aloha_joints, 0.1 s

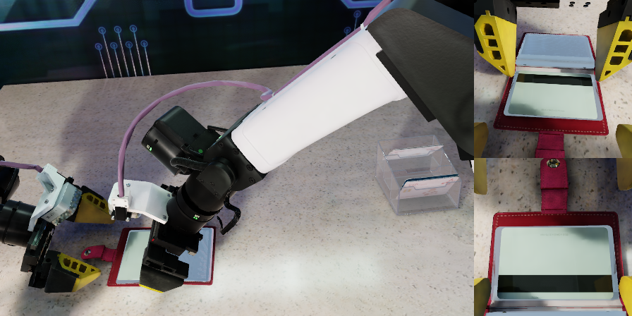R joints 54 117 69 -10 -18 -27, 231 111 16, 4 59 -81, 100 -7 0, 95. L joints 8 108 45 -42 61 107, 237 188 31, -3 -88 -47, -100 3 1, 95. Camera -125 -4 495, 75 -3 -66, -7 -100 -4
[0.131, 1.892, 0.777, -0.740, 1.065, 1.875, 0.99, 0.949, 2.044, 1.206, -0.172, -0.306, -0.463, 0.99]

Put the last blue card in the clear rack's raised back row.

[0.131, 1.892, 0.777, -0.740, 1.065, 1.875, 1.00, 0.947, 2.042, 1.189, -0.156, -0.309, -0.463, 1.00]
